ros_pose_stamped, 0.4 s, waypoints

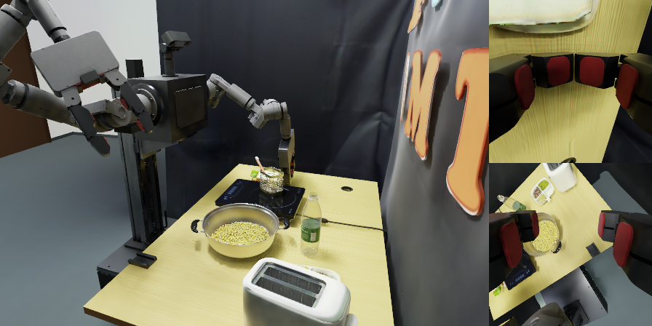R 180 -507 432, 55 -1 -83, -52 -78 -34, 106. L 459 354 -2, 1 39 -92, 1 92 39, 0. Camera 750 -1147 652, -32 88 -34, 94 34 0
right_pose: {position: {x: 0.1795, y: -0.5068, z: 0.4315}, orientation: {x: -0.903, y: 0.316, z: -0.275, w: 0.091}}
right_gripper: {position: 0.1060}
left_pose: {position: {x: 0.4587, y: 0.3542, z: -0.0023}, orientation: {x: 0.005, y: 0.980, z: 0.198, w: 0.006}}
left_gripper: {position: 0.0000}

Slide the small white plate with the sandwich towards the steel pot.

right_pose: {position: {x: 0.1861, y: -0.4963, z: 0.4288}, orientation: {x: -0.904, y: 0.320, z: -0.266, w: 0.101}}
left_pose: {position: {x: 0.4538, y: 0.3530, z: 0.0033}, orientation: {x: 0.005, y: 0.980, z: 0.200, w: 0.003}}
